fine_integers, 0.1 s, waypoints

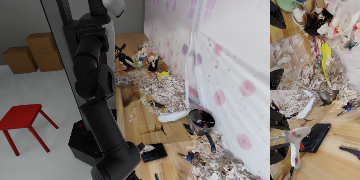R 184 -554 93, 45 62 -65, -71 -19 -67, 32. L 266 337 94, 78 -22 -58, -28 -96 -2, 92. Camera 115 -909 742, 10 79 -61, 99 -13 0
18406,-55420,9344,-19360,12004,-783,3214,26600,33710,9437,26696,-3893,13763,9240

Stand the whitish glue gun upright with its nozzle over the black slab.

18694,-55293,9097,-19274,11983,-858,5360,26600,33710,9437,26696,-3893,13763,9240
